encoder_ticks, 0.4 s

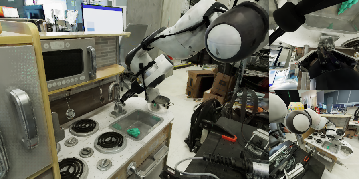R joints -11 89 -13 -44 80 155 -88, 826 -231 135, 65 14 -74, -22 98 0, 13. Camera 235 408 533, 58 -73 -36, -77 -64 4
1925,3059,1903,1550,2960,3809,1051,13

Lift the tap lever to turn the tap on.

1916,3018,1932,1474,3002,3831,967,13
